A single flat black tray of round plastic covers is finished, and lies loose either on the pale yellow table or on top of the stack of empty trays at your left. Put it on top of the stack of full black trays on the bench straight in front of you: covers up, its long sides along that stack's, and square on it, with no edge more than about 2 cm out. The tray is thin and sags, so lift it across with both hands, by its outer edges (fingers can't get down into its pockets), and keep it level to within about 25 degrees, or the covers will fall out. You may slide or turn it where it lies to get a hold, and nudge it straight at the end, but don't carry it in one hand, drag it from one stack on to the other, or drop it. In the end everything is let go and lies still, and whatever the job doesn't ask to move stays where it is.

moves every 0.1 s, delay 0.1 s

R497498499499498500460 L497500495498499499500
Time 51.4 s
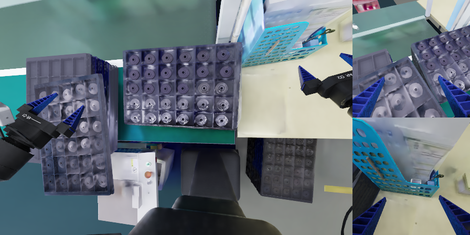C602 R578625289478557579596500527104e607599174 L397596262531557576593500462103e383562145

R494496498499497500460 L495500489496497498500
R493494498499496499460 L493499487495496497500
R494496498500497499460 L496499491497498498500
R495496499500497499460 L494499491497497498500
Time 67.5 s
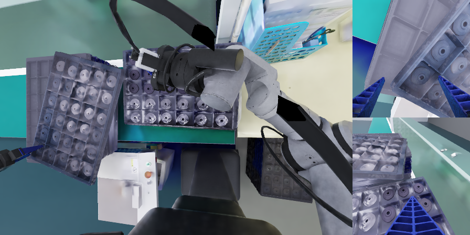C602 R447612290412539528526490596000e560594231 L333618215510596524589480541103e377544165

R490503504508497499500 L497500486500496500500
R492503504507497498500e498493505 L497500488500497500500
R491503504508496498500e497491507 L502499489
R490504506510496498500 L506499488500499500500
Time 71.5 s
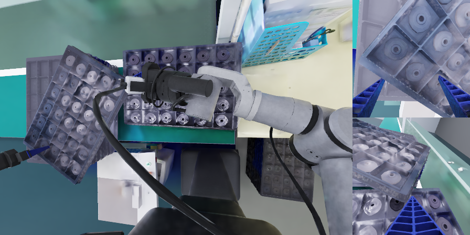C602 R434620281409534523515474596000e558585237 L339618217514596524596481522104e378543162

R502501492496501501500 L499500506500503500500
R501501493497500501500 L499499505501502500500
R501500493497500501500 L499499504501503500500
R501500493497500501500 L499500505
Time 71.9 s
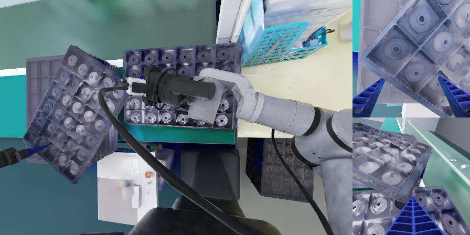C602 R435620279408534522516480597000e560586236 L338618219514596523596481518104e377543165

R501500493497500501500 L499500505500502500500
R501501494497500500500 L499500504
R501501494497500500500 L499499504501502499500
R501500494497500501500 L499499505501503499500
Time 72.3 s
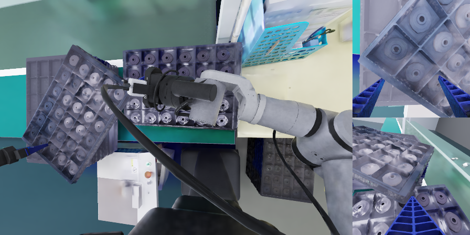C602 R435620277408534522517483597000e561587236 L338618220515596523597481516104e377543168

R501500493497500501500 L498500505
R502501493496501501500 L498500504500502500500
R502501494497501500500 L498499504
R502501494497500500500 L499499505500502500500
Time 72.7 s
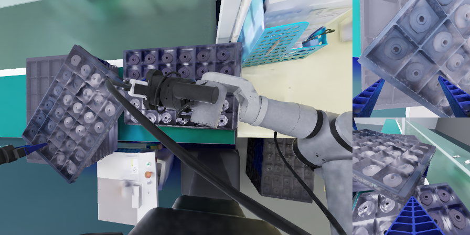C602 R436620275408534521518489598000e562588235 L337618222516596523597480513104e377542171

R501500496 L499500503
R500500498
hold
hold
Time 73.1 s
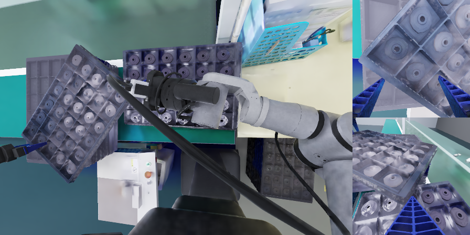C602 R437620274408534520518490598000e562588235 L336618222517596523597480511104e377542172

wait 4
L503500495
R500501500499501500500 L506500490
R500501500498501501500 L507500486499500500500
R500500501 L506499487
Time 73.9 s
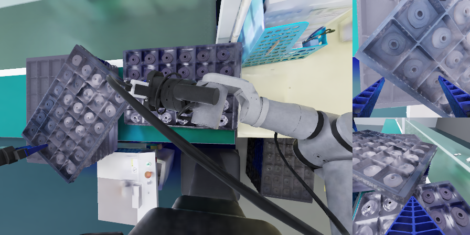C602 R436620274408534520518491598000e562589235 L338618220517596523597480511104e377543168

R501500502498501500500 L507500489
R501500502 L509500489499500500500
R500500502 L510500489
R500500502498501500500 L510500489
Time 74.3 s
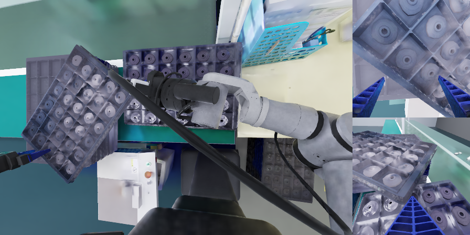C602 R437620274408534520519493598000e562589235 L341618215517596522597480511104e378543162

L510500488499500501500
L509500489
R500500500498501501500 L509500491499501500500
L510500491
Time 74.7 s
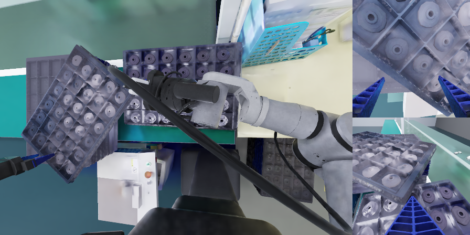C602 R437620274408534520520494598000e562589235 L346618211517596521597481511104e380544155

L511500490498500500500
R500501501498500500500 L511500489
L510500490
L510500490
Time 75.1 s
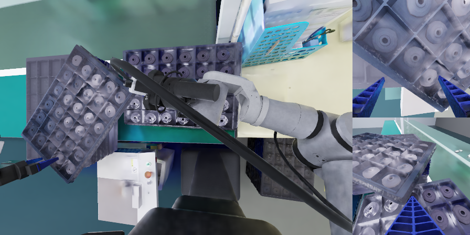C602 R437620274408535520520497598000e562589235 L351618207517597519597480511104e381544149

R500500500499501500500 L510500491499500501500
R500500500 L511500491
R500500499498500501500 L511500492499500501500
L511500492
